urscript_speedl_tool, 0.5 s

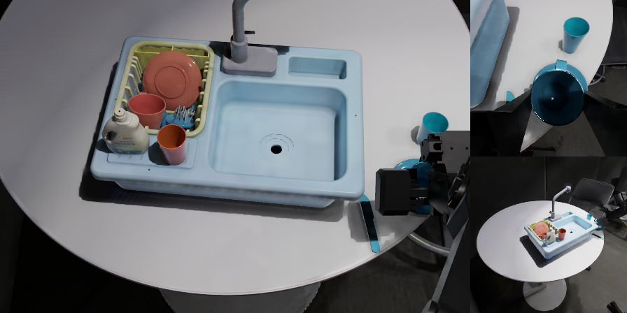R 273 743 383, -5 80 60, 100 5 3, 54. Camera 799, -1 86 50, 100 1 0

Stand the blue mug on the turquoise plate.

speedl(in_tool([0.002, 0.016, 0.039, -0.06, -0.09, 0.01]), a=5)
rq_move(110)
